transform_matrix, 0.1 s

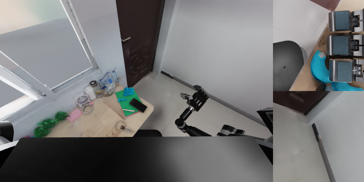R 534 -470 96, 64 19 -75, -21 98 6, 114, tips -111 -40 144, -162 -174 130, -136 -195 131, -109 -214 123. L -143 381 5, -14 -46 -88, -53 78 -32, 12, tips -111 73 125, -88 85 113, -65 105 118, -44 125 113. Base. Camera 43 -1 818, 59 0 -81, 0 -100 -1
right matrix: -0.740 -0.209 0.639 0.534 -0.115 0.976 0.186 -0.470 -0.663 0.064 -0.746 0.096; gripper: 0.114; thumb: -0.111 -0.040 0.144; index: -0.162 -0.174 0.130; middle: -0.136 -0.195 0.131; ring: -0.109 -0.214 0.123
left matrix: -0.835 -0.532 -0.142 -0.143 -0.421 0.783 -0.458 0.381 0.355 -0.322 -0.877 0.005; gripper: 0.012; thumb: -0.111 0.073 0.125; index: -0.088 0.085 0.113; middle: -0.065 0.105 0.118; ring: -0.044 0.125 0.113
base: 0.000 0.000 0.000

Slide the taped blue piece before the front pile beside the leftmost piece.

right matrix: -0.740 -0.209 0.639 0.533 -0.115 0.976 0.186 -0.470 -0.662 0.064 -0.747 0.096; thumb: -0.112 -0.040 0.144
left matrix: -0.843 -0.506 -0.181 -0.109 -0.380 0.799 -0.465 0.381 0.380 -0.323 -0.867 0.005; gripper: 0.011; ring: -0.044 0.124 0.112
